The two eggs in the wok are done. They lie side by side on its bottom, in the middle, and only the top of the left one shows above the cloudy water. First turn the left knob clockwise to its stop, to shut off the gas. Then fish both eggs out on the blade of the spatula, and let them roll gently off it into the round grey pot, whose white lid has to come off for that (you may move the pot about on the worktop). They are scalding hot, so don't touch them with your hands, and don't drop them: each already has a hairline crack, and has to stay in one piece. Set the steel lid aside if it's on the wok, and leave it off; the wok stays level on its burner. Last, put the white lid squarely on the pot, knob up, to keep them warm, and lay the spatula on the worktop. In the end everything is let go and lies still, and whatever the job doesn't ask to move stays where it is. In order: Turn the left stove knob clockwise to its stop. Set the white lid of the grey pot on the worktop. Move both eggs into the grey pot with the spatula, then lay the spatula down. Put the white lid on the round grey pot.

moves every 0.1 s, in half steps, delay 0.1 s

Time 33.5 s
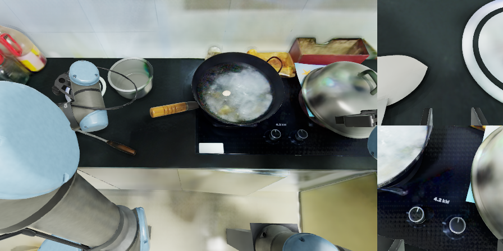C563 R612623320479586546596509527086 L387674354450585517533501594040

L523492398510504524500
L517490412508502518500
L513490432505502515500
L507494458503500508500
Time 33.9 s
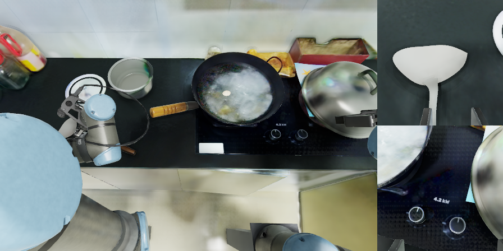C563 R612623320479586546596509527086 L391673336439576523535500594040

L504498482
L501500496
hold
hold
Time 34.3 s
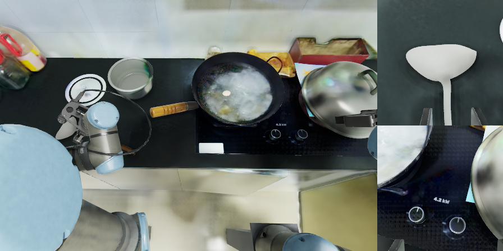C563 R612623320479586546596509527086 L392672332437574523535500594040

hold
L499504498500500500489
L498506501500500500489
L494512502500500500490
L492516503
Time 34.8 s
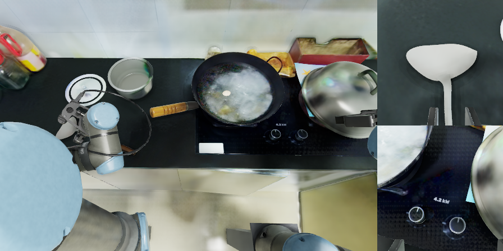C563 R612623320479586546596509527086 L392672332437574523535500594028

L489520504
L489524504
L487526504500502500500
L489526504
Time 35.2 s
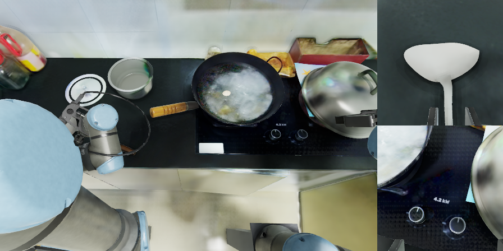C563 R612623320479586546596509527086 L390676333437574523535500594029

L490526501
L492526501
L496526499
L498526501
